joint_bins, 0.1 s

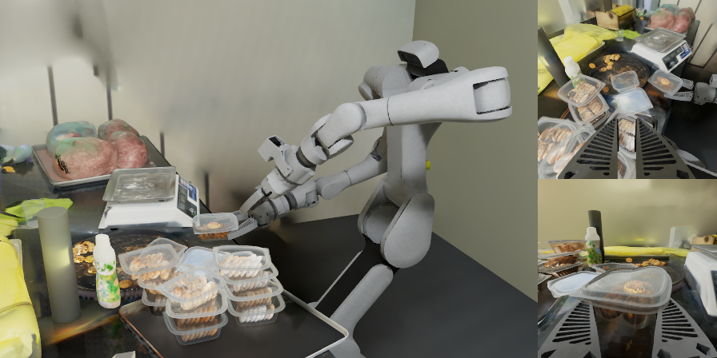R joints -118 -17 1 -108 13 6 9, 266 -226 61, 96 22 -19, 22 -97 0, 108. L joints -68 76 160 -128 -87 30 -10, 260 124 281, 43 -56 -71, -79 -61 0, 28. Base. Camera 581 1455 859, -25 -90 -34, -96 27 0

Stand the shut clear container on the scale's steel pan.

123 125 133 111 133 115 127 142 128 128 128 128 128 128 128 64 128 128 128
